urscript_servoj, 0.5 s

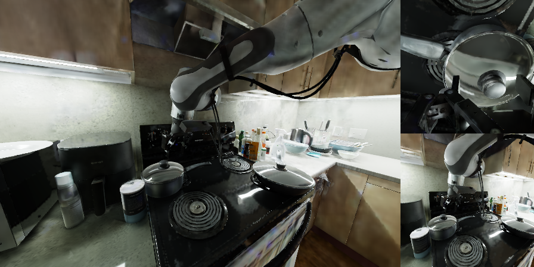R joints 22 27 7 -89 -3 128 8, 657 350 177, 18 12 -98, -39 92 4, 72. Camera 164 464 377, 89 -42 -20, -42 -91 2
servoj([0.3893, 0.4655, 0.1140, -1.5473, -0.0460, 2.2417, 0.1317])
rq_move(44)

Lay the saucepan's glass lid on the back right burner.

servoj([0.4551, 0.5994, 0.0942, -1.3506, -0.1053, 2.1920, 0.1845])
rq_move(46)
